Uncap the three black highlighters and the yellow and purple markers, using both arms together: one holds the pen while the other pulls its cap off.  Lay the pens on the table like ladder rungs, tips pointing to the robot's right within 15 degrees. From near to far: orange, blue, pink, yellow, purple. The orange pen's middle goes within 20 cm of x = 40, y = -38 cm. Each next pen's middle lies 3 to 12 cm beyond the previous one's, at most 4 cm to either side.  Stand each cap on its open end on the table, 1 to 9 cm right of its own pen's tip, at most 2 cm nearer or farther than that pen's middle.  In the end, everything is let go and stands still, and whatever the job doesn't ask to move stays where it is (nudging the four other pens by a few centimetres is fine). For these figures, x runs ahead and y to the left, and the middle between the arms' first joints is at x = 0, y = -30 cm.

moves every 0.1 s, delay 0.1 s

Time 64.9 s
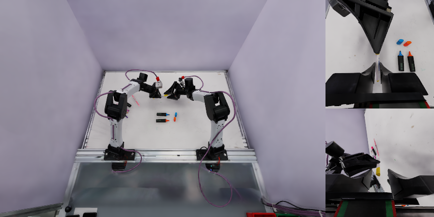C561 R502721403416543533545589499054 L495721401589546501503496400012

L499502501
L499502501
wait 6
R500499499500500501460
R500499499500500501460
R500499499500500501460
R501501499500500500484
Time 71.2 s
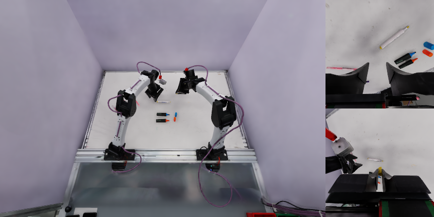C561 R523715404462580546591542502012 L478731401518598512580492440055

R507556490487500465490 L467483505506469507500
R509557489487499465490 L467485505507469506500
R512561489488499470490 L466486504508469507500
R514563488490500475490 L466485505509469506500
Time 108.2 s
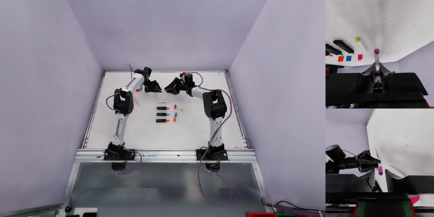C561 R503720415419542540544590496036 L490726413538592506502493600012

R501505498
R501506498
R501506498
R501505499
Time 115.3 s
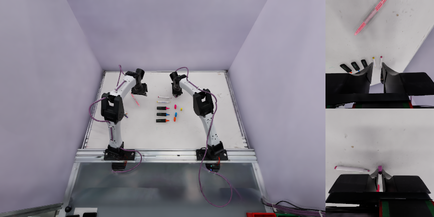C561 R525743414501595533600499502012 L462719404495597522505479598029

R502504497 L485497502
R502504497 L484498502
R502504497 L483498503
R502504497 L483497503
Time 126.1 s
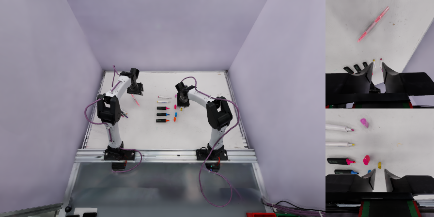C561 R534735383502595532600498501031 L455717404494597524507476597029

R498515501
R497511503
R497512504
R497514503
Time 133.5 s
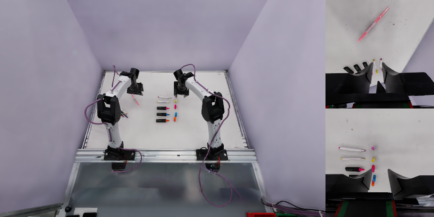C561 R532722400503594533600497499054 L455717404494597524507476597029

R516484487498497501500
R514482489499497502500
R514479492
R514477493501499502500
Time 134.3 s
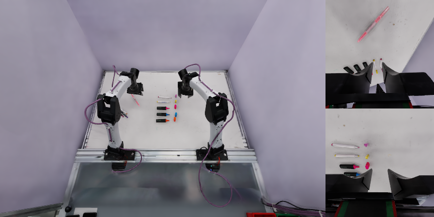C561 R538721398503595531600496500054 L455717404494597524507476597029

R507483493
R506483493500498502500
R506483494501498503500
R506483494501498503500
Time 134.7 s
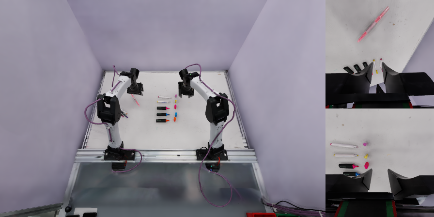C561 R539720397504595531600496501054 L455717404494597524507476597029

R505485495
R503489497
R500498498
R499504499
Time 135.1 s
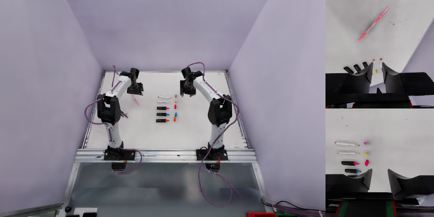C561 R540715396500594533600499502054 L455717404494597524507476597029

R499505500
R500505500
R500505501
R500505501
R500504501
R500504501
R500504501
R500504501
R500504501
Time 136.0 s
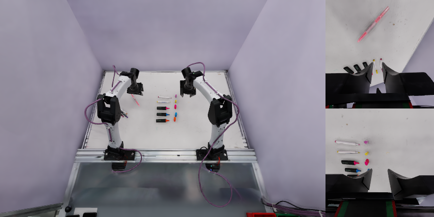C561 R540715396500595533600499502054 L455717404494597524507476597029

R500503501
hold
hold
hold
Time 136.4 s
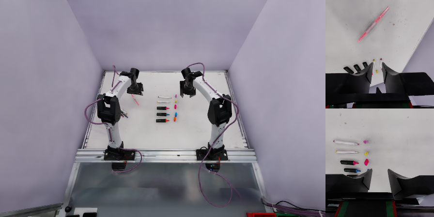C561 R540716396501595532600499502054 L455717404494597524507476597029

hold
hold
hold
hold
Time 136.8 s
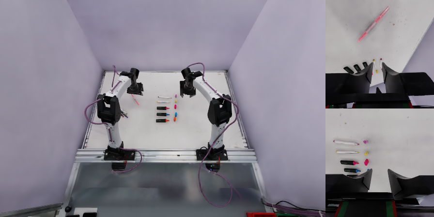C561 R540716396500595532600499502054 L455717404494597524507476597029

hold
hold
hold
hold
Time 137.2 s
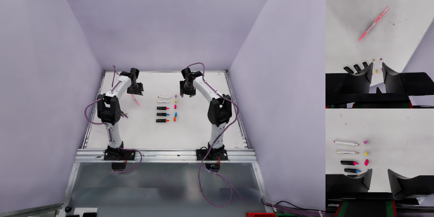C561 R540716396500595532600499502054 L455717404494597524507476597029

hold
hold
hold
hold
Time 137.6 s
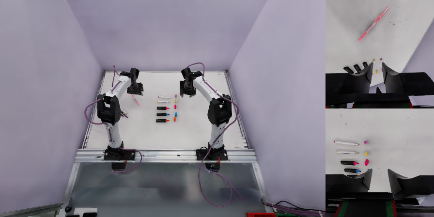C561 R540716396500595532600499502054 L455717404494597524507476597029

done
